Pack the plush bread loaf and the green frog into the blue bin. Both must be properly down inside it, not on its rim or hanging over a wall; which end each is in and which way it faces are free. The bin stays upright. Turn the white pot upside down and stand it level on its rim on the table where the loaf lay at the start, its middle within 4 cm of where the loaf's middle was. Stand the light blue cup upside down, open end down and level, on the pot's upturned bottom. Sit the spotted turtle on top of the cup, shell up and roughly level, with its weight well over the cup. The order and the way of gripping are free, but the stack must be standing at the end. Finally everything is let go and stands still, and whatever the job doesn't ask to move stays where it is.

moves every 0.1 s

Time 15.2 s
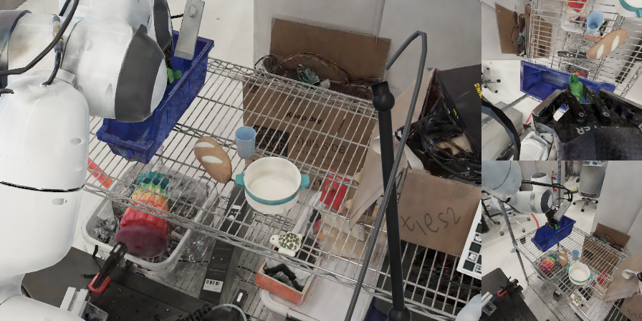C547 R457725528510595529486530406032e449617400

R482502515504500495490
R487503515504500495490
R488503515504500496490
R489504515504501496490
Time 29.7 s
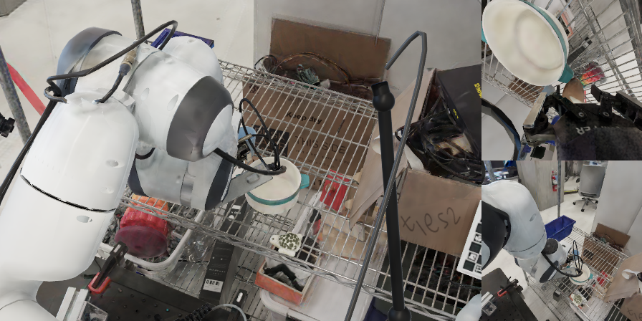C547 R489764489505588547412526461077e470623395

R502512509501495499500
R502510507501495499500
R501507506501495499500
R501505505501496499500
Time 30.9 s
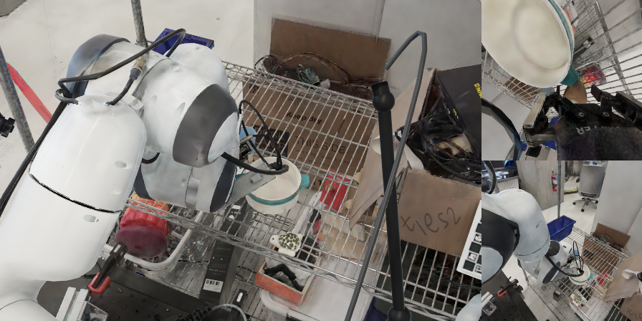C547 R490767491505588547414528457077e472627396

hold
hold
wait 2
R500500498500500500460
R500500498500500500460
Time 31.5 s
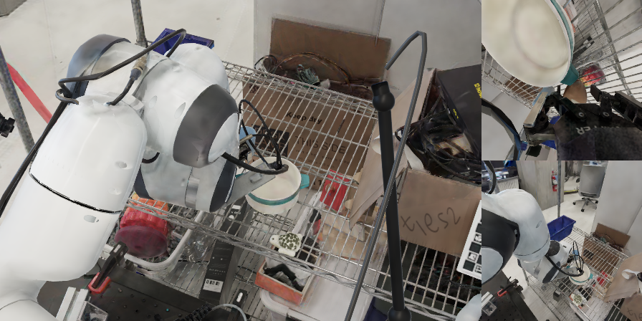C547 R490766491504588547414527457074e472627396

R500500498500500500460
R500500498500500500460
R499500499500500500460
R499500499500500500460
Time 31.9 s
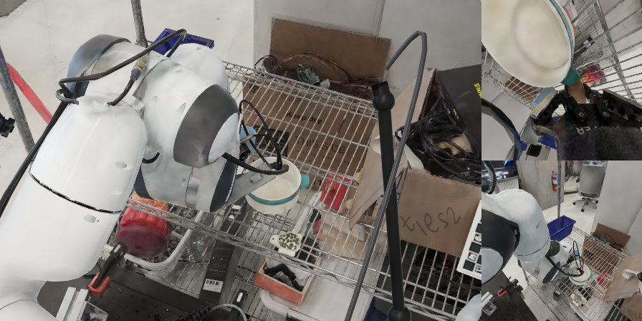C547 R490766491505588547414527457043e472627396

R499500499500500500460
R499500499500500500460
R499500499500500500460
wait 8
R500477500
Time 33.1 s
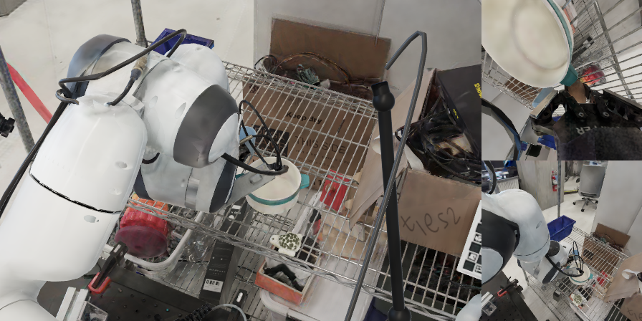C547 R490766491504588548414527457043e472625395

R500455500
R496435501497504501490
R492424498494508503490
R484421497489515505490
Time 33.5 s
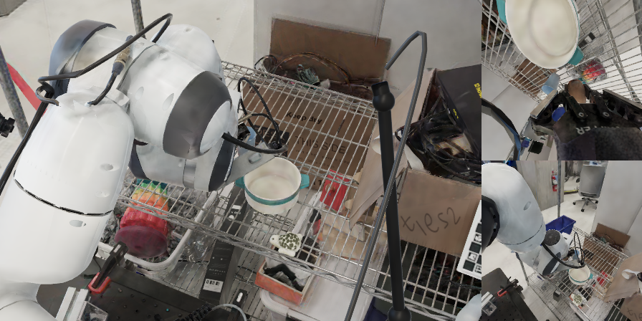C547 R489751494505588547413527459043e468616391

R478422496487520506490
R472426497486523507490
R468430499486524507490
R465446502487524507490
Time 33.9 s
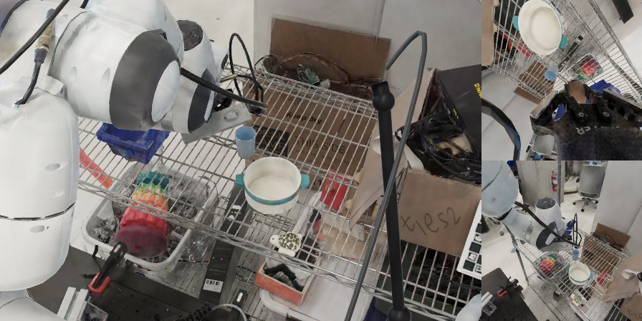C547 R481730495507593535405517473043e455602384

R464460506488523506490
R469476508490520506490
R467488512491519505490
R465495514491518505490
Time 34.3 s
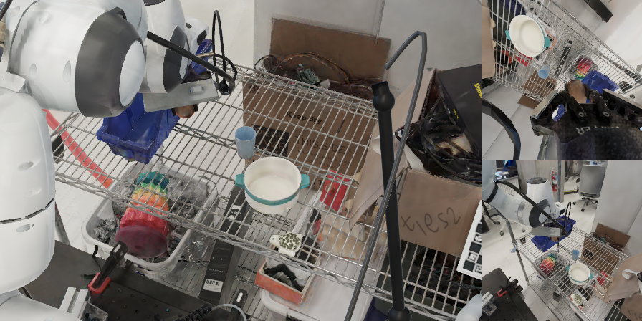C547 R469722497508596525401511488043e446598383

R462498517491518505490
R458500521491518505490
R457501523490519505490
R458502524490519505490
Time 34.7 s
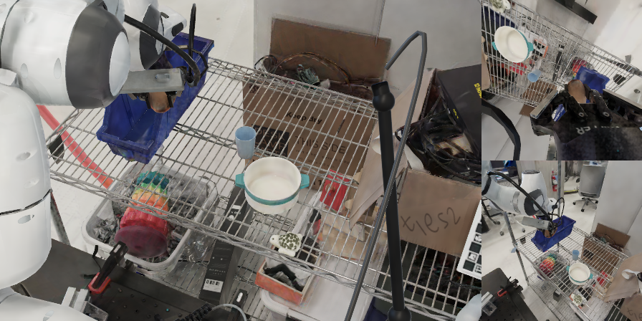C547 R456721500506598516400506502043e442600386

R458504525490519505490
R457505525491519505490
R457506525491518505490
R462517525490519505490
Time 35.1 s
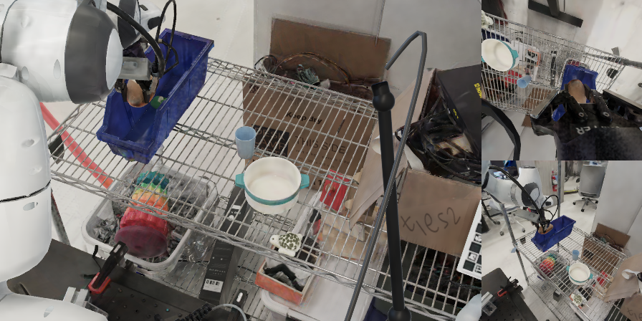C547 R443722505504600507401503516042e438605392

R467527525489521506490
R478527522490518505490
R488536520491516504490
R496541517492514503490
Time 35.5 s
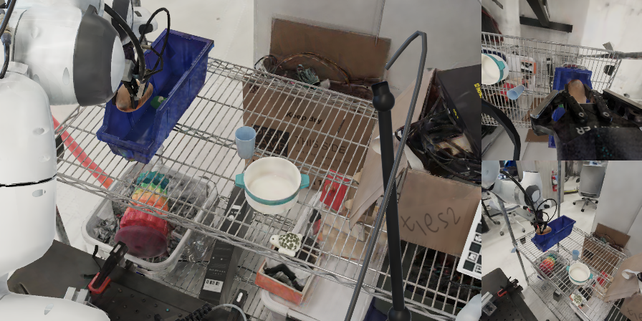C547 R437729509500600500404500529042e437613400

R498542515493513503490
R498533512494511503490
R496528510496508502490
R495523508497506501490
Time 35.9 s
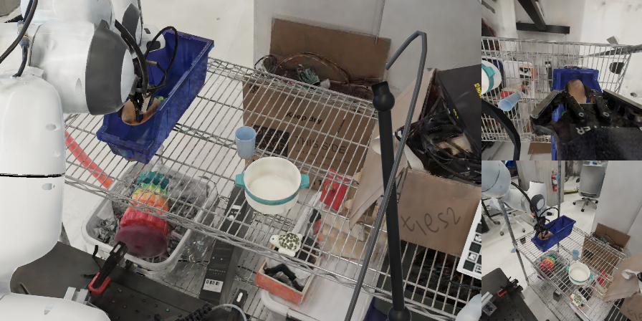C547 R438741511498600496407500536042e438622406

R494519507498505501490
R494517506498505501490
R494515507499505501490
R494513508499505501490
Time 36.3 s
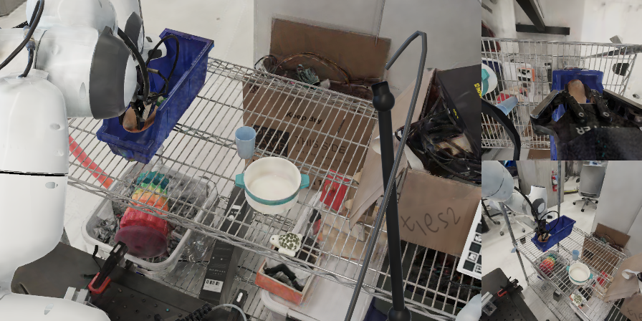C547 R438746511498600493407500537042e438625408

R495512508500504500490
R495511508500504500490
R495511508500504500490
R495511508500504500490
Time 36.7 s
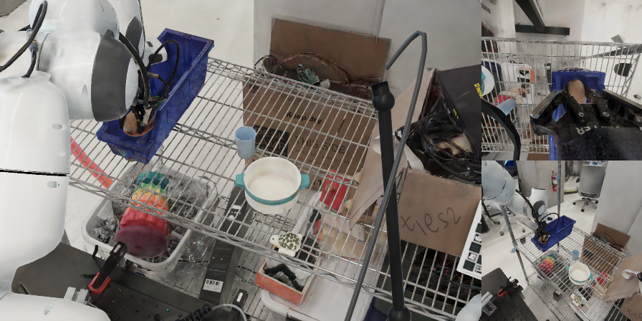C547 R438749511497600493407500537042e438627409

R495508509500504500490
R495506509500504500490
R495503509501504500490
R495502508501504500490
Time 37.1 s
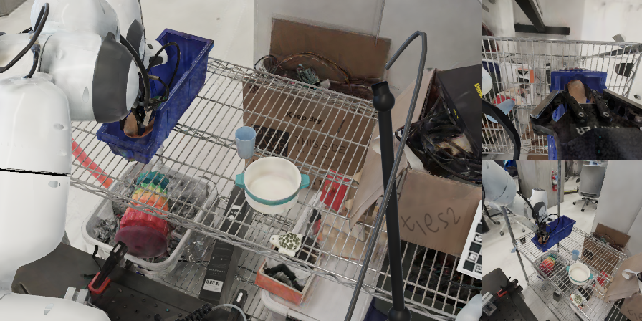C547 R438751511497600493407500537042e438628409

R495502507500504500490
R495502506500504500490
R496502506500503500490
R498502504
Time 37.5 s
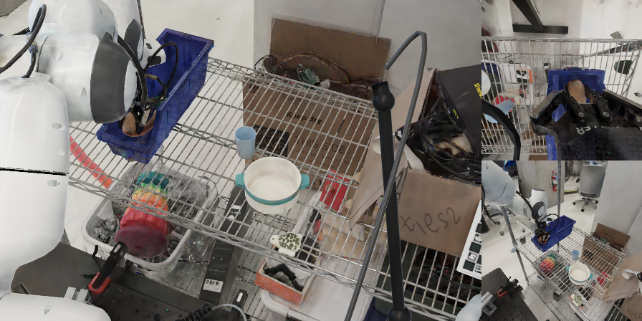C547 R437751513497600494408500539042e437629410

R499501502
hold
R501499498
R501499498
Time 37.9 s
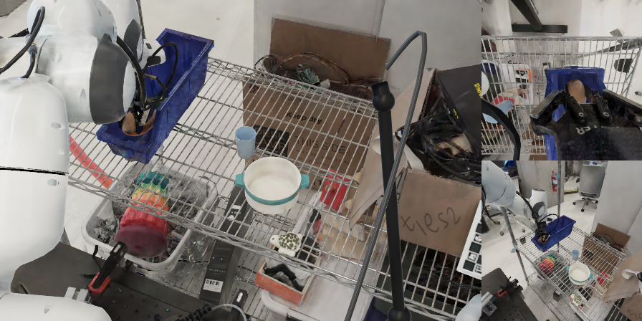C547 R437752514497600494408500540042e437630410

R500499497
R500499497
R500499497
R500498498
R500498499
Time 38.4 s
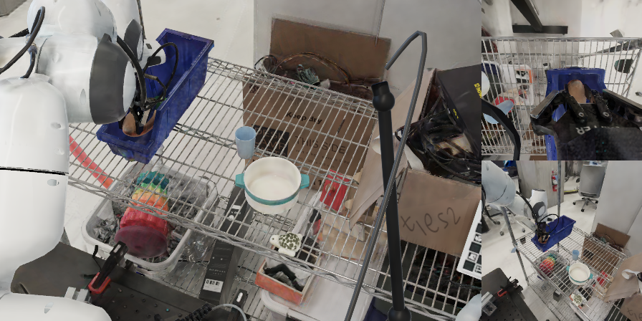C547 R437752513497600493408500540042e437630410

hold
hold
R500499499500500500520
R500499499500500500520
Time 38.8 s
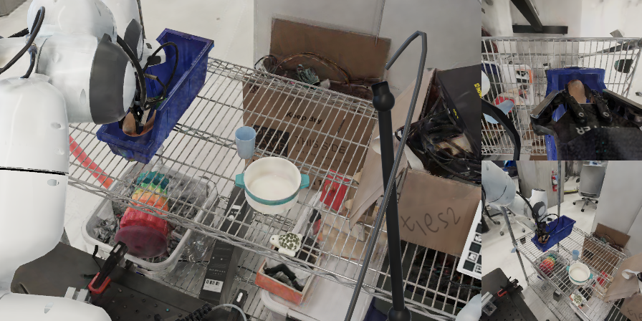C547 R437751513497600493408500540045e437630410

R500499499500500500520
R500499499500500500513
hold
hold
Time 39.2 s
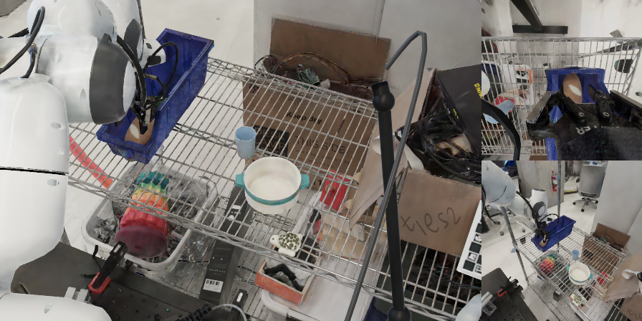C547 R437751513497600493408500540062e437630410

hold
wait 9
R500480493500501500500
R499459487500502499500
R511457480503509496500
